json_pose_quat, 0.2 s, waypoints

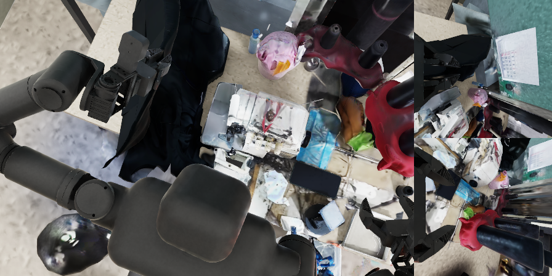R 269 -432 203, 75 34 -57, 41 -91 -1, 94. L 378 230 351, 75 -16 -64, -23 -97 -2, 17. Camera 57 -9 1228, 19 7 -98, 35 -94 0
{"right": {"position": [0.269, -0.432, 0.203], "rotation": [0.102, -0.866, -0.183, -0.454], "gripper": 0.094}, "left": {"position": [0.378, 0.230, 0.351], "rotation": [0.041, 0.899, -0.108, 0.422], "gripper": 0.017}}

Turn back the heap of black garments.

{"left": {"position": [0.377, 0.230, 0.350], "rotation": [0.041, 0.901, -0.106, 0.419], "gripper": 0.000}}
